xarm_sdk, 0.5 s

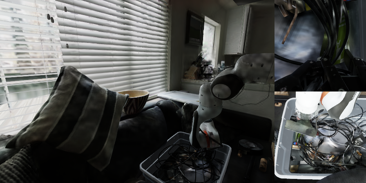R 420 -288 -300, -6 -24 -97, -20 -95 25, 30. Camera 221 693 415, 66 -72 -21, -74 -67 -3
arm.set_servo_cartesian([419.8, -288.2, -300.2, 165.7, 0.6, -12.2])
arm.set_gripper_position(297)

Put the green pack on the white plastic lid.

arm.set_servo_cartesian([473.5, -285.4, -267.7, 167.2, -7.3, -12.3])
arm.set_gripper_position(0)
